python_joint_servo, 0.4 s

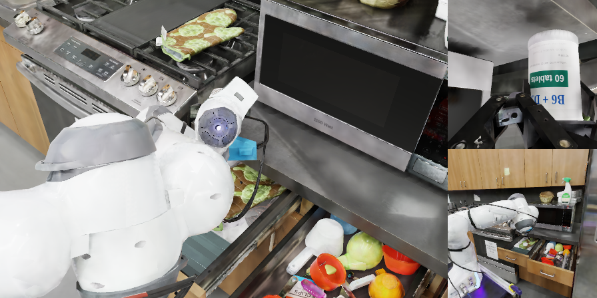R joints -49 77 58 -106 -46 186 -39, 748 167 85, 60 62 -50, -74 68 -4, 52. Camera 127 -497 746, 52 54 -66, 73 -68 2
arm.servo_j([-0.848, 1.336, 1.010, -1.848, -0.798, 3.250, -0.673])
arm.gripper.move(0.052)

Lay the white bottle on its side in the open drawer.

arm.servo_j([-0.882, 1.312, 1.034, -1.893, -0.790, 3.228, -0.642])
arm.gripper.move(0.013)
